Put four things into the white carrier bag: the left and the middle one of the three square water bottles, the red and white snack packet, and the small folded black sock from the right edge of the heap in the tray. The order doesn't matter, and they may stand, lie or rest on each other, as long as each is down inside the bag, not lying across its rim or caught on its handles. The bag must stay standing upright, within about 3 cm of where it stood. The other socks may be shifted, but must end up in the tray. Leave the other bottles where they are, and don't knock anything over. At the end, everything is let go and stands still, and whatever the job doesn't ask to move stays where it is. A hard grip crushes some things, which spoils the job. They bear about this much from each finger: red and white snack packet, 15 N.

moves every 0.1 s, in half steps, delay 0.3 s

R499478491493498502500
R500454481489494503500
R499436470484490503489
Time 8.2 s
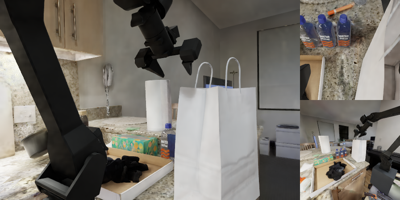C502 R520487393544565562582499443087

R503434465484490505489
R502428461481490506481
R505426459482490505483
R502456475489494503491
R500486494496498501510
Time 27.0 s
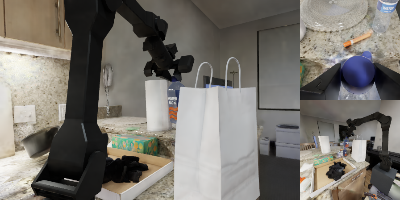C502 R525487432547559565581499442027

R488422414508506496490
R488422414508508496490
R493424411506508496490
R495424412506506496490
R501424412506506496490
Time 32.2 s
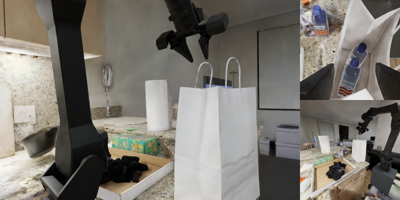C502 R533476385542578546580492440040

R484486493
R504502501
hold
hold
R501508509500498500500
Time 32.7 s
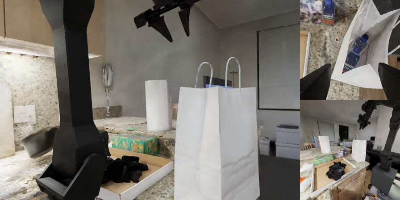C502 R521464381542581542583485446046

R505530535499494504500
R509562570495490509500
R504598602489488513500
R494632622486484517500
R477662629486482518500
R453688624483480520500
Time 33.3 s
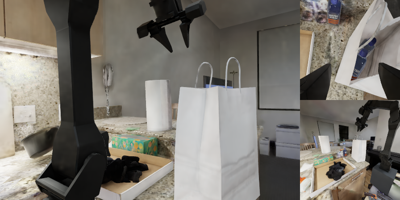C502 R522473390536583542586487451046

R429706607481480519500
R412714583480480517500
R400710554480480515500
R398694521481482513500
R404672498482486511500
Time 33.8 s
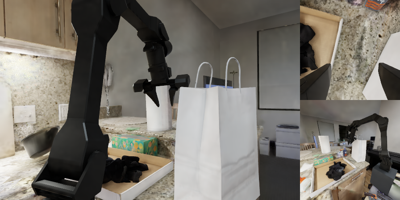C502 R510517418517593532594495466046

R418642481484488510500
R438602478487490506500
R463558484492494504500
R485524495
R496506499
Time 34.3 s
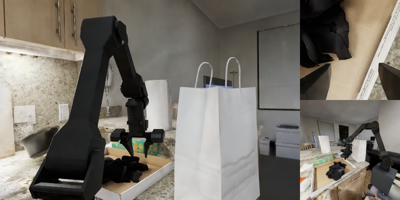C502 R487560419504598519598500480046

hold
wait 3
R502524507
R509568518
R511582518
R507548511
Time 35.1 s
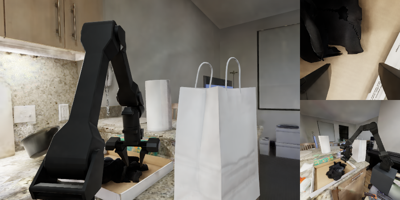C502 R484566418503599516598500481046

R501510504
hold
hold
hold
R500504500
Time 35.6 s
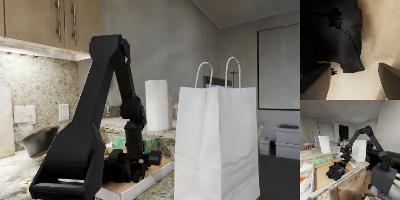C502 R486577420503599516598500481046

R500506500
R500510500
R500510500
R500510500
R500510500
R501512498
R500510500
R498512499
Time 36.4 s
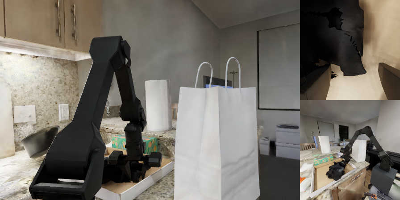C502 R486579420503599517598500481046

R500500500
R500500500
hold
hold
R499500502500500500460
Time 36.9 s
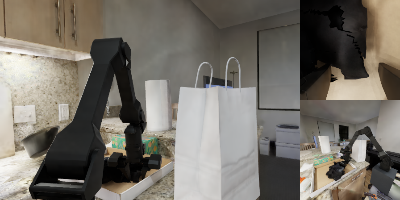C502 R485580420502599516598501481046

R500502500500500500460
R500500500502500501470
R501502498500500500478
R498500499500500500478
R500500500500500500478
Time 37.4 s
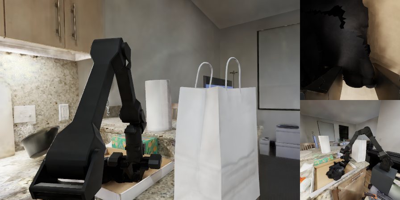C502 R485580420503599517598501481023

hold
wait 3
R499492489
R499482479
R497470472
R495460469
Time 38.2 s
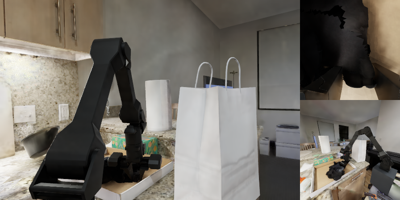C502 R485580420503599517598501481023

R493440468
R490424472
R490404480
R489394484
R490386492
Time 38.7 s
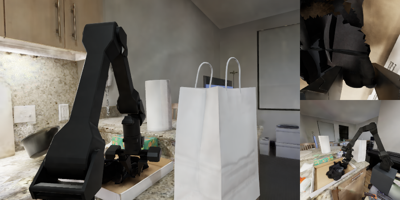C502 R484570413503599517598501481023

R489386494
R494432498
R498476499
hold
hold
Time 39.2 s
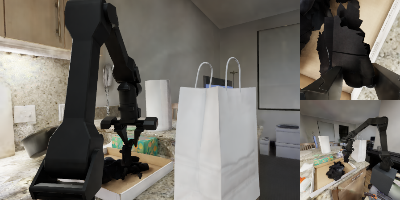C502 R482544411502599517598501482023

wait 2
R504466495
R507432492
R517402487506510496490
R526396477511518493490
R536394474516526490490
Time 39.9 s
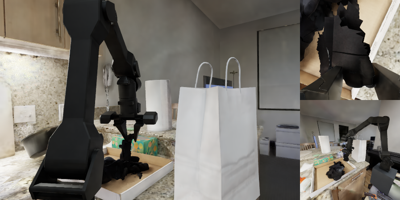C502 R482539411502599517598501481023

R541396471516528489490
R546398469517530487490
R549400466519530487490
R553402460518530489490
R555404459518530489490
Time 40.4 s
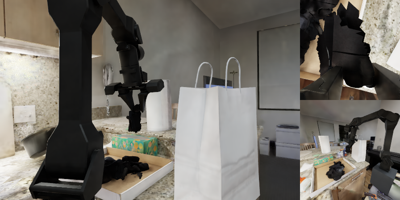C502 R490513406514596526593496464023

R558408458517530487490
R560410457517530487490
R562412453517530487490
R565414450518530489490
R565418448518530489490
